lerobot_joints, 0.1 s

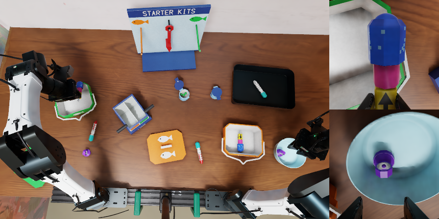R joints -46 108 81 -73 2 -11, 201 -481 100, -14 11 -98, -61 -80 0, 31. L joints 22 119 101 -73 16 14, 385 363 119, 8 -24 -97, 13 -96 25, 15. Camera 145 6 874, 25 1 -97, 3 -100 0
{"right_j1.pos": -46.1, "right_j2.pos": 108.2, "right_j3.pos": 81.3, "right_j4.pos": -73.0, "right_j5.pos": 1.9, "right_j6.pos": -10.5, "right_grip.pos": 32, "left_j1.pos": 22.2, "left_j2.pos": 119.3, "left_j3.pos": 100.7, "left_j4.pos": -73.4, "left_j5.pos": 15.9, "left_j6.pos": 14.0, "left_grip.pos": 15}

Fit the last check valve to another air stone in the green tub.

{"right_j1.pos": -46.2, "right_j2.pos": 108.3, "right_j3.pos": 81.2, "right_j4.pos": -73.0, "right_j5.pos": 1.8, "right_j6.pos": -10.4, "right_grip.pos": 31, "left_j1.pos": 22.8, "left_j2.pos": 119.4, "left_j3.pos": 100.5, "left_j4.pos": -73.4, "left_j5.pos": 15.4, "left_j6.pos": 13.7, "left_grip.pos": 0}
